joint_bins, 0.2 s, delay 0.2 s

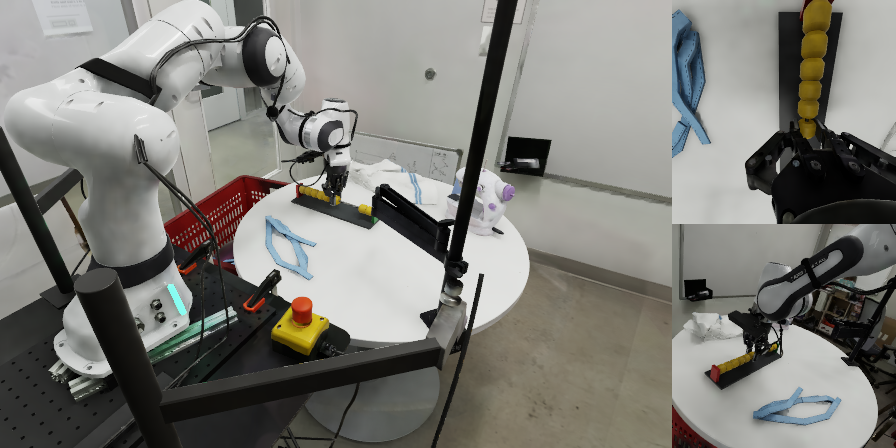R joints 10 68 -7 -74 10 143 91, 722 59 41, 2 1 -100, 100 -2 2, 31. Camera -259 -560 687, 71 45 -54, 53 -85 0

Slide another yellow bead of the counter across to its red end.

128 128 128 128 128 128 128 0
